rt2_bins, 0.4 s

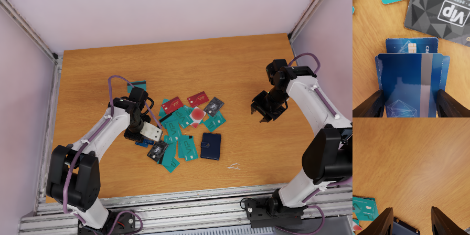R 328 -292 93, -11 14 -98, -82 -58 1, 37. L 318 162 40, -2 -6 -100, -92 38 0, 53. Camera 68 32 864, 34 -1 -94, -9 -100 -2

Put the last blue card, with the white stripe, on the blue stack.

0 128 128 128 128 128 128 154 128 128 120 128 128 128 121
